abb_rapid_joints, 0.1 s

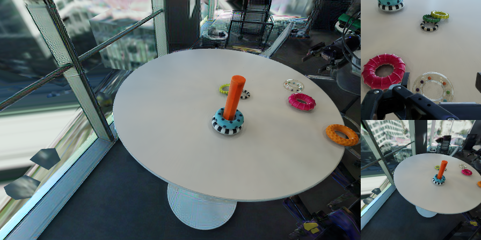R joints -40 57 -4 -67 53 86 46, 609 -282 104, 23 83 -50, 97 -25 1, 88. Camera 274 510 465, 62 -33 -71, -48 -88 0
MoveAbsJ [-40.4,56.6,-4.0,-67.4,52.7,85.6,46.5], vmax, fine, tool0;
g_MoveTo 87.6;

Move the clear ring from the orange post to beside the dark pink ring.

MoveAbsJ [-40.5,57.1,-4.1,-66.9,52.1,84.9,47.1], vmax, fine, tool0;
